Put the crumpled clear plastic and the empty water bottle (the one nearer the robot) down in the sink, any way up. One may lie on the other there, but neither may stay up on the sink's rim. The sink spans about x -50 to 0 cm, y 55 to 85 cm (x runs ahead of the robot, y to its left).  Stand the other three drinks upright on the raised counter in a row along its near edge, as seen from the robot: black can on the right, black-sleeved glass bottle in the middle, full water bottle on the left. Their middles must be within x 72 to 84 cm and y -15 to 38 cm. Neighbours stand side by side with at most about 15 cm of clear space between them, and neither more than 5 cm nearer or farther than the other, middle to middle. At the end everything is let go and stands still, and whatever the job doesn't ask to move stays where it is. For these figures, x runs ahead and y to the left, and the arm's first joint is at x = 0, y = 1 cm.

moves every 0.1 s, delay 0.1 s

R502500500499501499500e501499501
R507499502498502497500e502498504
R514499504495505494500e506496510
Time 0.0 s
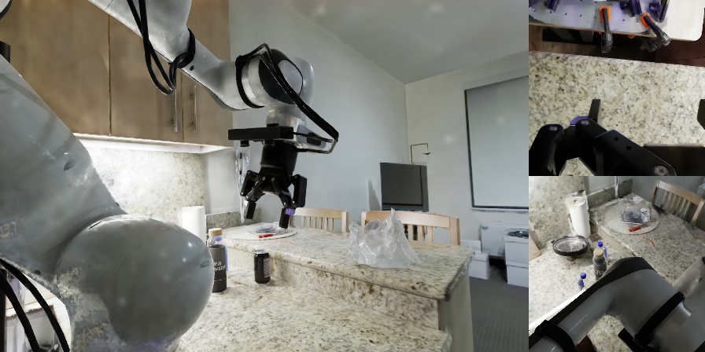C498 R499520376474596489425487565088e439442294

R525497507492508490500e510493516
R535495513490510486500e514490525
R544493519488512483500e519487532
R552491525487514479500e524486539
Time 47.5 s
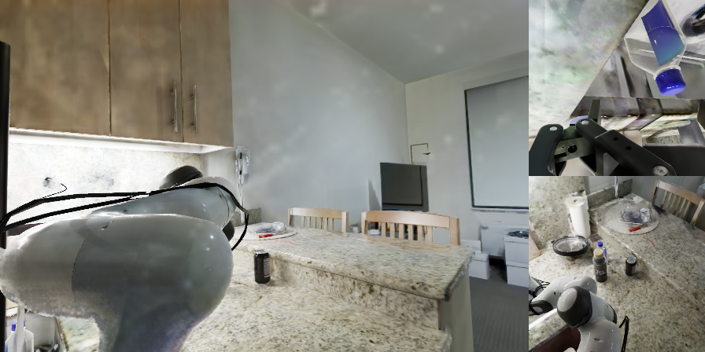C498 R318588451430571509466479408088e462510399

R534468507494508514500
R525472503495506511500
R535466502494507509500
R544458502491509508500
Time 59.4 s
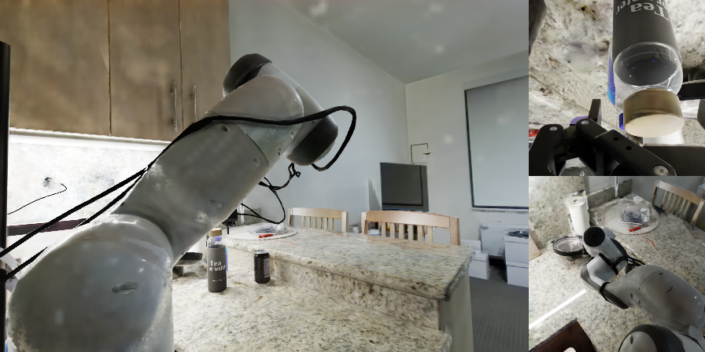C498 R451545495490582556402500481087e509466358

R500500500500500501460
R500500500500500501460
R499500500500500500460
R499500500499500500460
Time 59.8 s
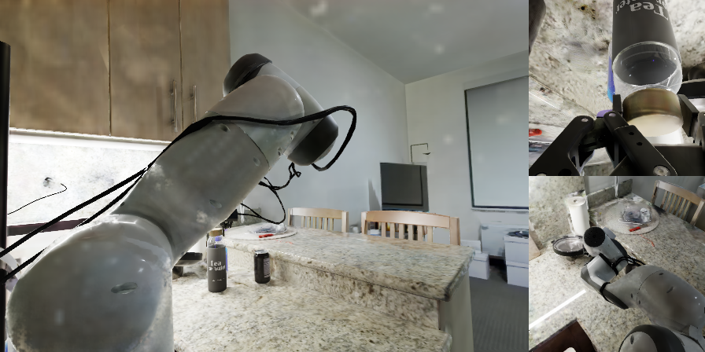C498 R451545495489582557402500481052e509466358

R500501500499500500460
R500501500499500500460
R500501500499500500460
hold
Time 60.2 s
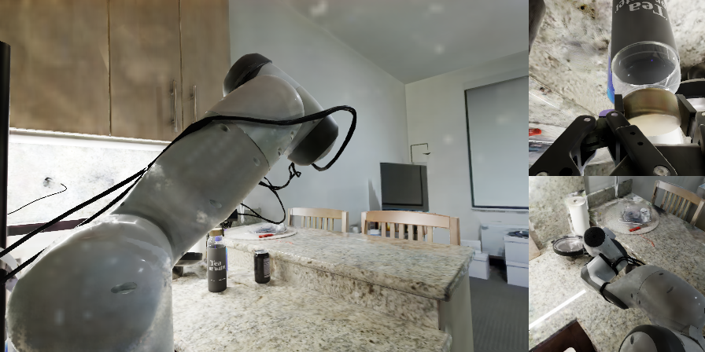C498 R451545495489582557402500481051e509465358

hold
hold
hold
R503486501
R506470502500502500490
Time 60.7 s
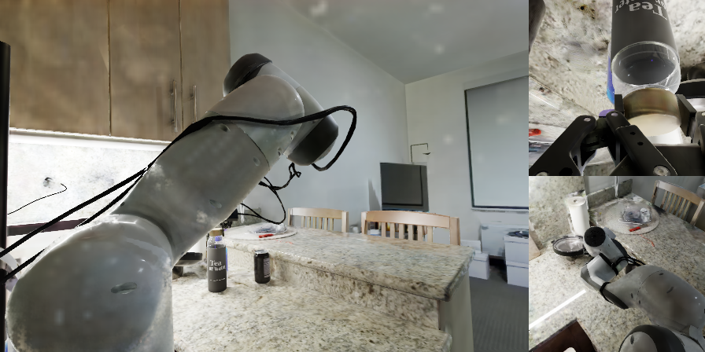C498 R451545495489582556402500481051e510465357

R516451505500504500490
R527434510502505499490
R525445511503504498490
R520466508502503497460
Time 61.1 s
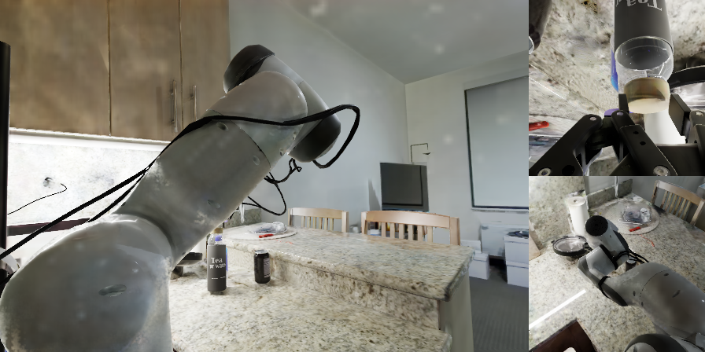C498 R454533496489583555401497484039e510464355

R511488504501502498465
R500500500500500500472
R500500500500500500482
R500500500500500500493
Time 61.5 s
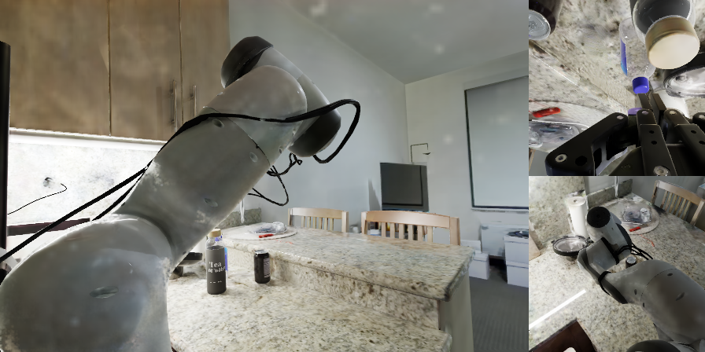C498 R457528496490582556401498486004e510462353

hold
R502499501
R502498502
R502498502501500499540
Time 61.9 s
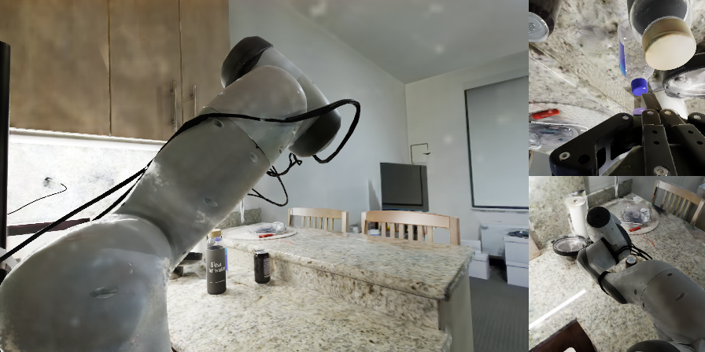C498 R456528496490582556401498486000e510462353

R502498502501500499540
R502498502501500499540
R502498502501500499540
R502498502501500499540
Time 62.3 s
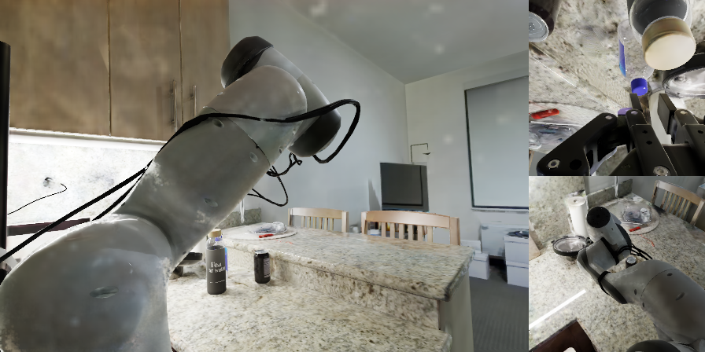C498 R456528496490582556401498486027e510462352

R502498502501500499540
R502498502501500499540
R502498502501500499536
R497509492501499499526
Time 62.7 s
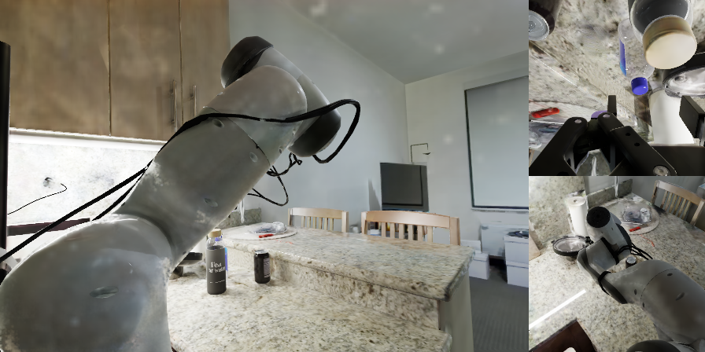C498 R457528496490582556401498486066e510462352

R493520482501498499516
R489527475501497499507
R490523478
R491523481
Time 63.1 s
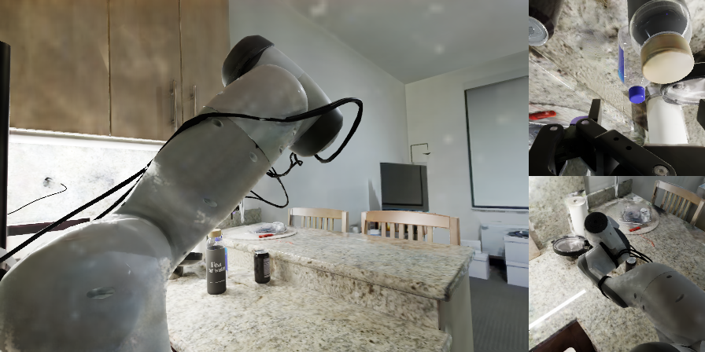C498 R455532493491582556402501482088e510462352

R492521486501500501500
R492519490
R493518495
R494516499
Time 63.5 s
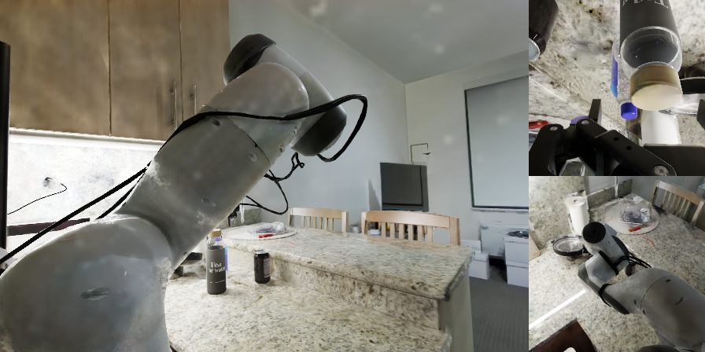C498 R454537490490583556402502480088e511462350

R495514502
R494513504
R493511504
R493509505
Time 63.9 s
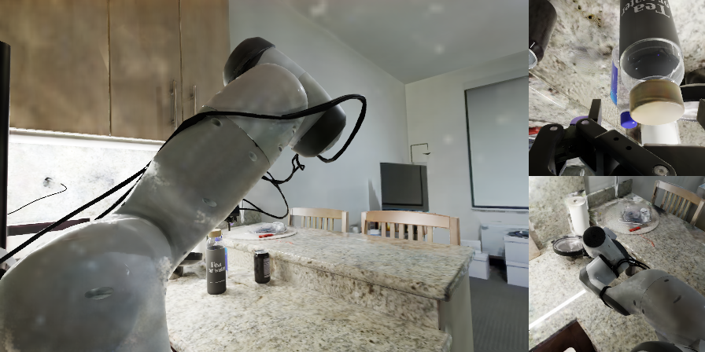C498 R454542489491583555402502480088e511463352

R494508507502501502500
R495507508502501502500
R495505507502501502500
R495503506501502503500
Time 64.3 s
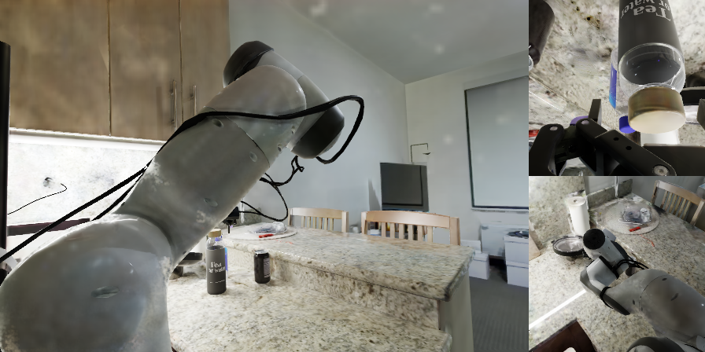C498 R453544490491583556402503480088e510463353

R495502505501502503500
R494501504501502503500
R494502504501502503500
R494502504501502503500
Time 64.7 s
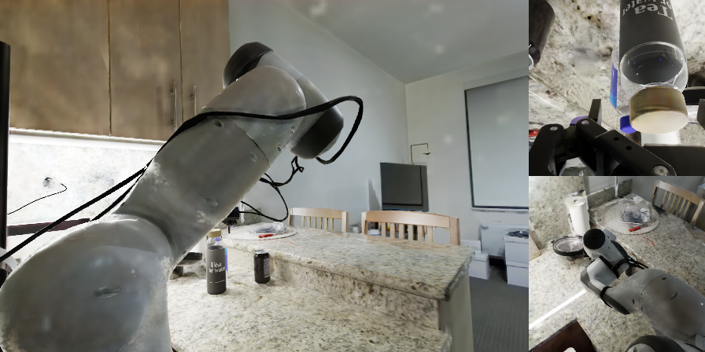C498 R453544490491582556402503480088e510463353

R495502503
R497501502
hold
hold
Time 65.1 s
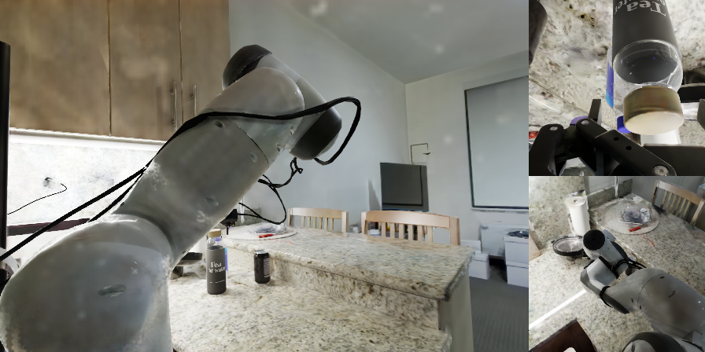C498 R451545491489582556402500481088e510463354

hold
hold
hold
hold
hold
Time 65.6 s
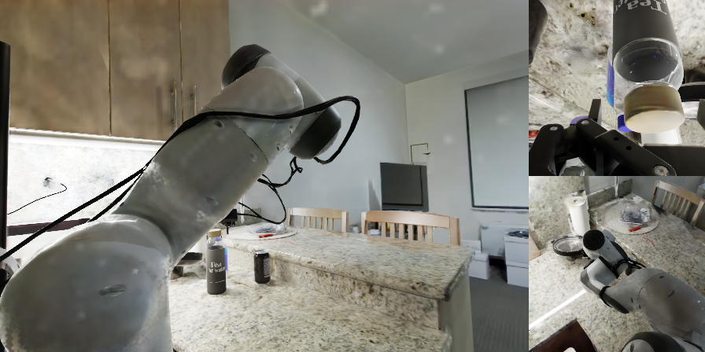C498 R452544491489582557402500482088e510463354

hold
hold
hold
R500501499500499500460
R500501499500499500460
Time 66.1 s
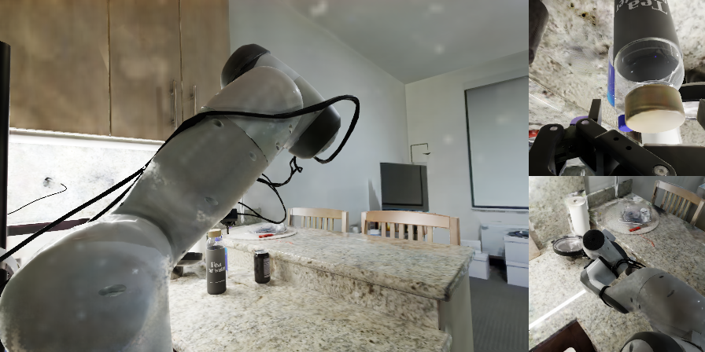C498 R452544491490582557402500482086e509463354

R500501499500499500460
R500500499500499500460
R500500499500499500460
R500501499500500500460
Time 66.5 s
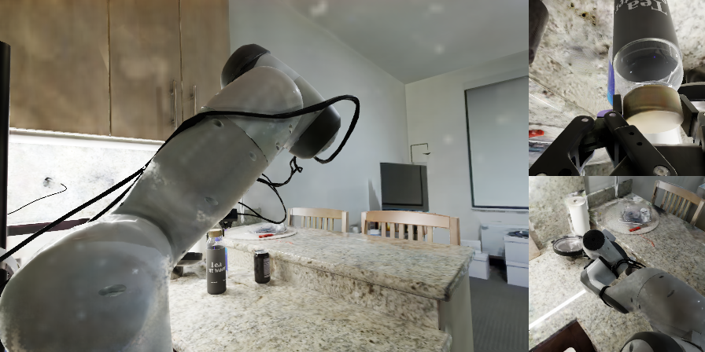C498 R452544491490582557402500482053e509463354

R501501499500500500460
R501501499500500500460
R501501499500500500460
hold
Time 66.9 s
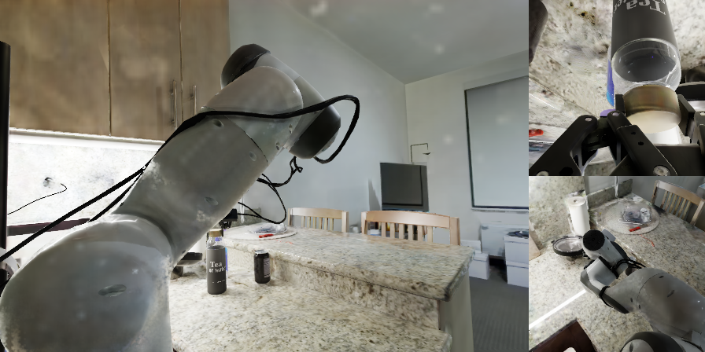C498 R452544491489581557402500481049e509463354

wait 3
R506484499499501500490
R511468499499502500490
R526449499499505500490
R537434499500507499490
R530445500500505499490
R518462501500503499490
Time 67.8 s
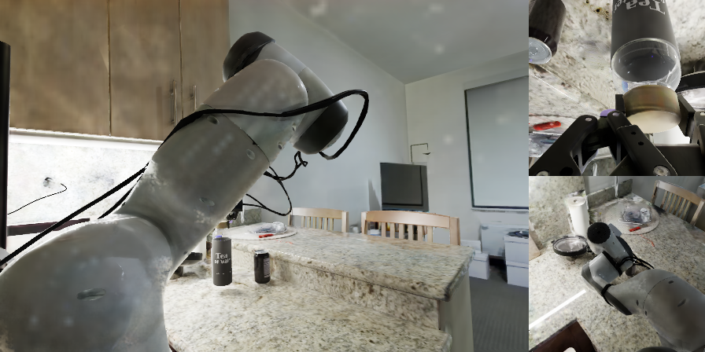C498 R460534491492582557401500486049e511461349

R504478502
R496486503
R494487503
R494487503
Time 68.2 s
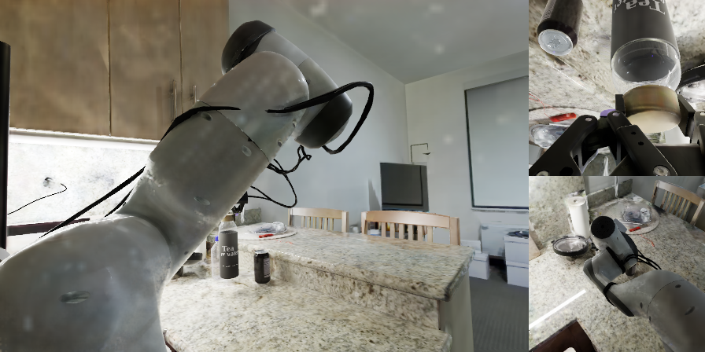C498 R464530490494581558401501489049e511460345

R495487504
R498489504
R500494504
R502498503
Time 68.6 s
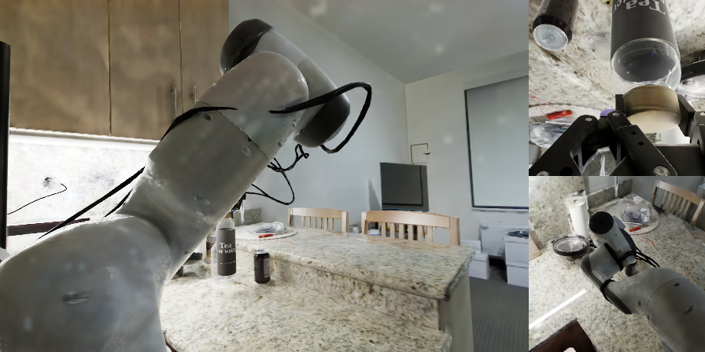C498 R462527491493582557401500488049e511459346

R502501501
R502502500
R501502500
R501502500
R501502500
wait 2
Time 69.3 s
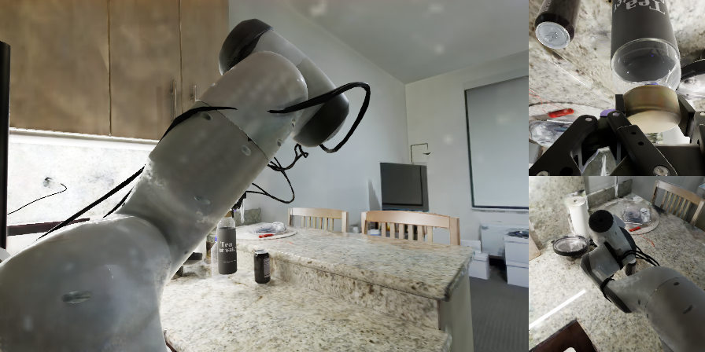C498 R462527491494582557401500488049e510459346

hold
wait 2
R517484499501503500490
R535469499501506500490
R555457497501509500490
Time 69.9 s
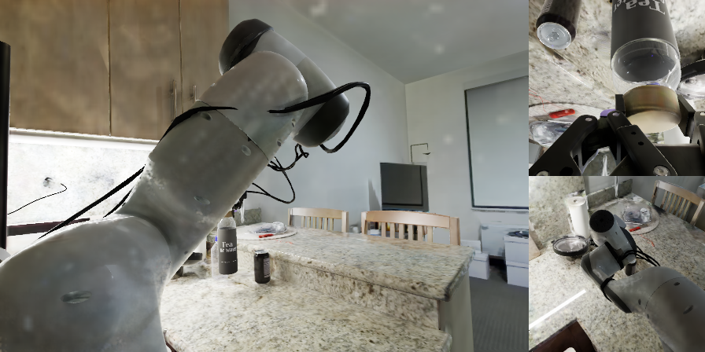C498 R464526491494582557401500489049e511459345

R568450495500511499490
R565458494500510499490
R557467494499509500490
R549475495499508500490
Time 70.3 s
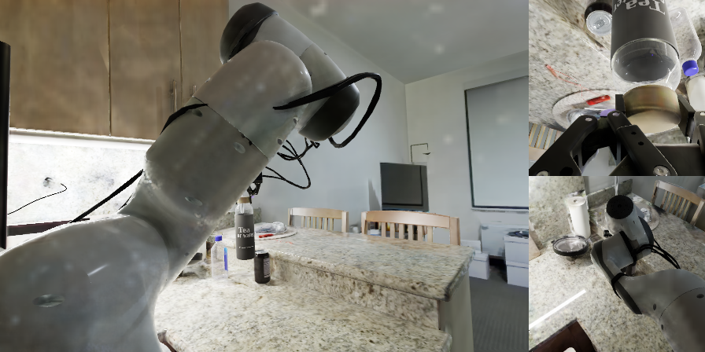C498 R482513491500581558400501499049e512458339

R534483495499506500490
R535486496499506500490
R538487497499506501490
R545487497499507501490
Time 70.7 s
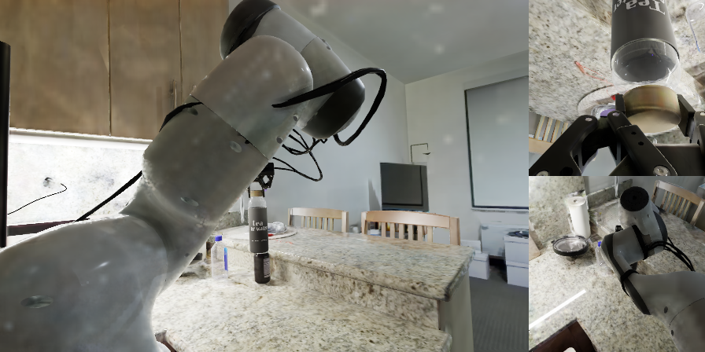C498 R494508491504581558400501506049e513458336

R540489497500506501490
R543493498500506501490
R544496498500506501490
R549498499499506501490
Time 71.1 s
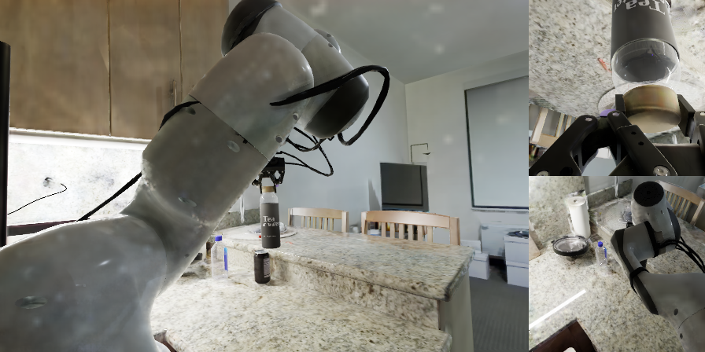C498 R506505491508581558401501513049e514458335

R541498499499505501490
R542499498499505501490
R543500499500505502490
R547501499500506502490
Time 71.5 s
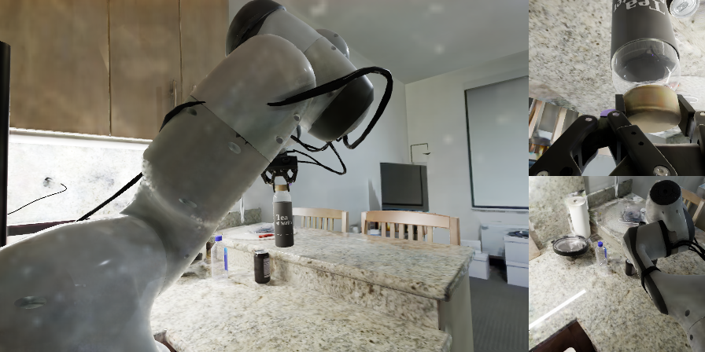C498 R518504491512581557402502518049e515459335

R540502499500505502490
R541503499499505501490
R542504499499505501490
R543504499499506501490
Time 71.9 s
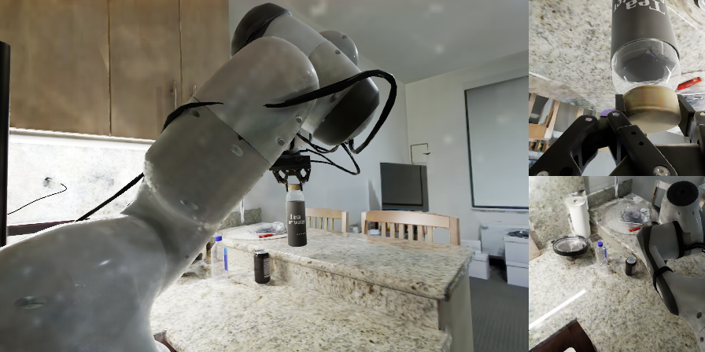C498 R531505491515581557403501524049e516461335

R546505500499506501490
R548507501499506501490
R535507502499504501490
R532507504499504502490
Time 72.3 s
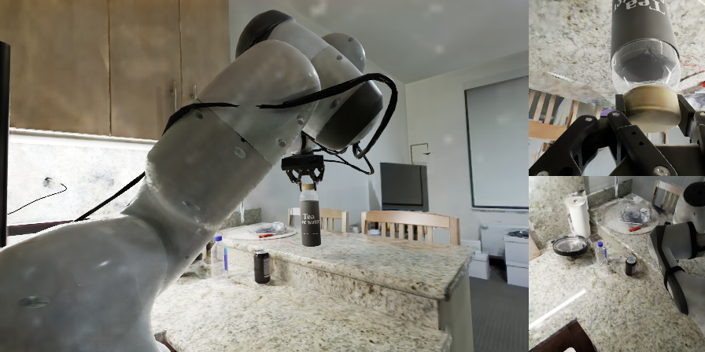C498 R544505490519581556405501530049e518462336

R531508505499504502490
R530508506499504501490
R530509506499504501490
R525510507499503501490
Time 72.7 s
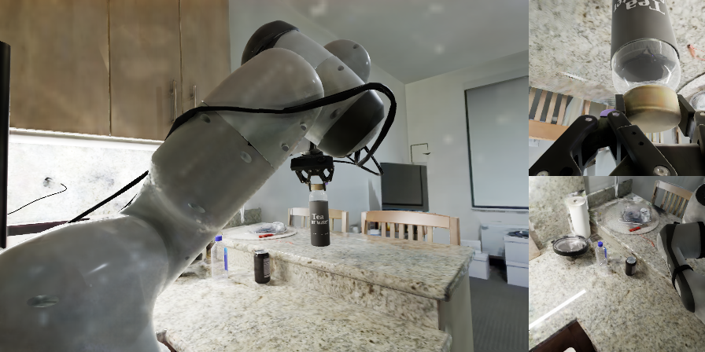C498 R552505491520581555406501533049e519464338

R522511507
R517513507
R514514506499502500490
R510516504
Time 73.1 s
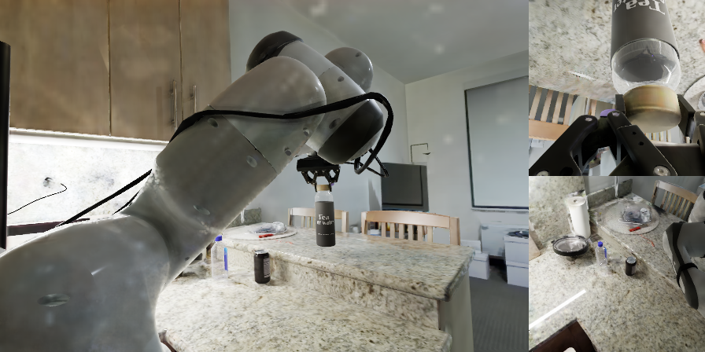C498 R558507493521581555406500535049e520466341

R507516503
R505516502
R505516502
R505516501
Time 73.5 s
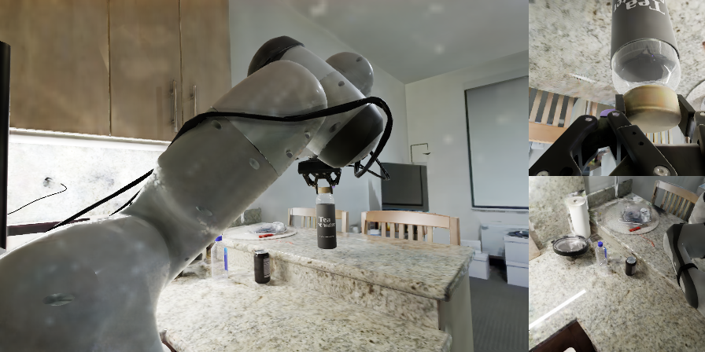C498 R558509493521581554406500535049e520467342

R505517501
R504516501
R503516501
R502514502
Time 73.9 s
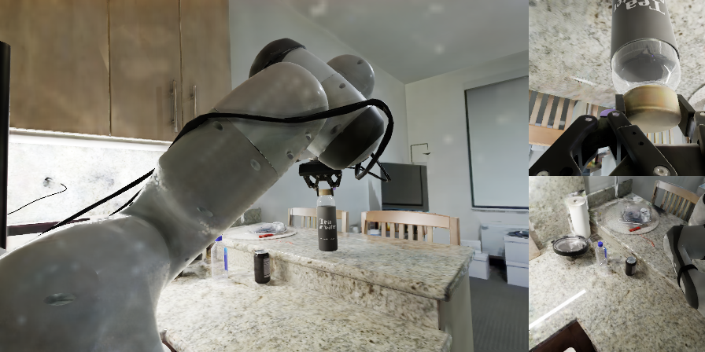C498 R559511493521582554406501535049e521468342

R502512502
R501511502
R502510502
R502510501
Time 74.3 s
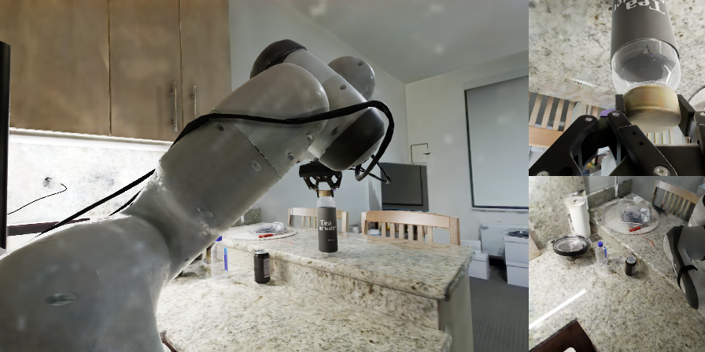C498 R559512493521582553406501535049e521468342

R502510501
R501509501
R500507501
R500503500
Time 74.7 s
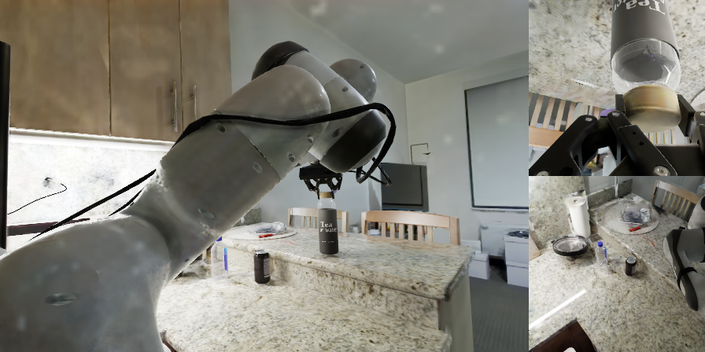C498 R560513494522582554407501536049e522469342

hold
R500498499
R500497499
R500498499
R500498499
R500498499
R500498499
R500498499
R500498499
R500498499
R501498498
R501499498
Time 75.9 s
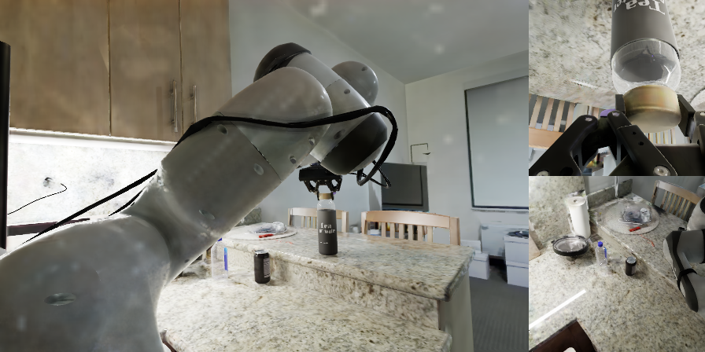C498 R559514494521581554407500536049e522470342

R501500498
hold
hold
hold
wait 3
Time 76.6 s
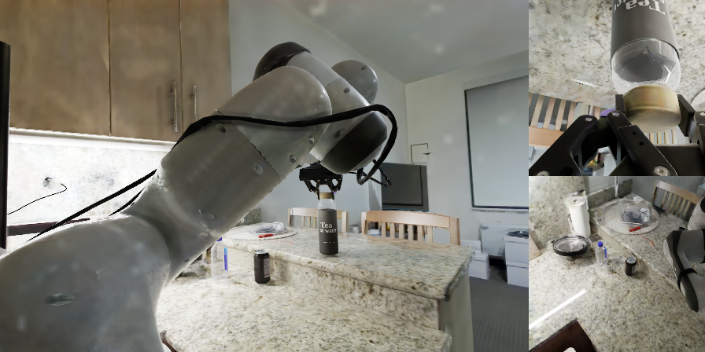C498 R560514494522581554407500537049e522470342

R499501499499500501539
R499501499499500501539
R499501499499500501539
R499502499499500501531
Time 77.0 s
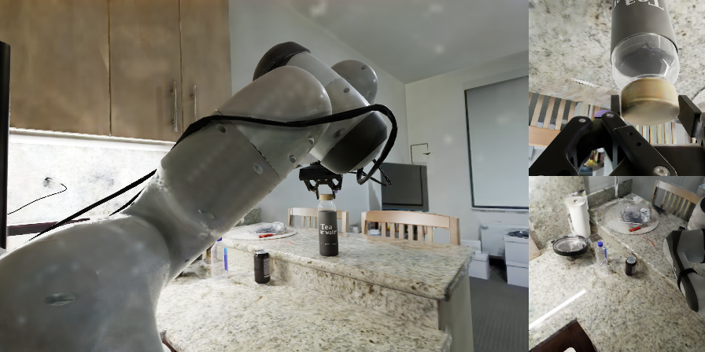C498 R560513494522581554407501537061e522469342

R496495492499500501522
R493487484499500501512
R487486479498501500500
R482489475497501500500
